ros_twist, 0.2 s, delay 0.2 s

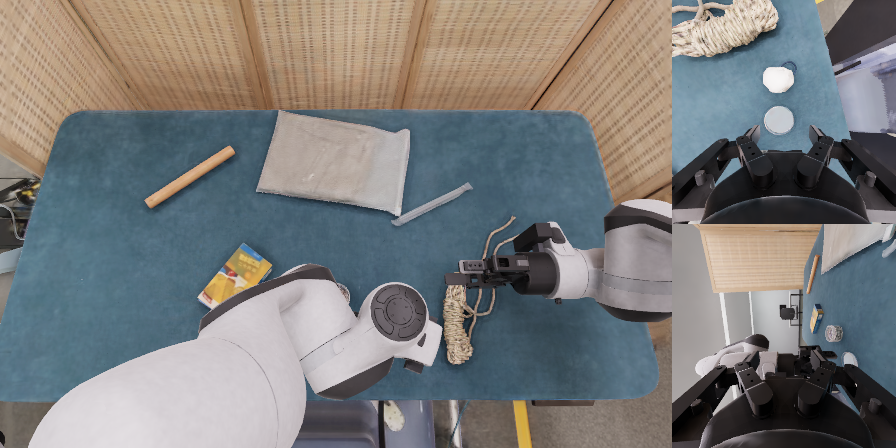R 447 -200 193, -10 99 1, -1 1 -100, 78. L 342 -76 60, 1 0 -100, -96 28 -1, 76. Camera 263 -6 860, 36 3 -93, 10 -100 0

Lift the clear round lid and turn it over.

right_twist: {linear: {x: 0.000, y: 0.000, z: 0.000}, angular: {x: 0.00, y: 0.00, z: 0.00}}
right_gripper: {position: 0.078}
left_twist: {linear: {x: 0.027, y: -0.006, z: -0.003}, angular: {x: 0.00, y: -0.02, z: 0.07}}
left_gripper: {position: 0.076}
